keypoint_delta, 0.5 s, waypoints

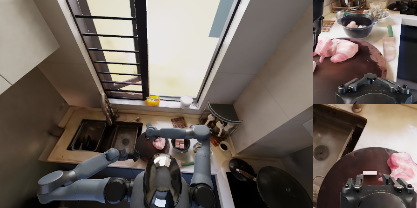R -49 1123 531, -11 94 32, 94 0 33, 44. L -78 1122 349, 77 61 19, 23 0 -97, 0. Camera 1433, 1 76 64, 100 -2 0

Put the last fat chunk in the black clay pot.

R492543506495499499504499501 L500500500
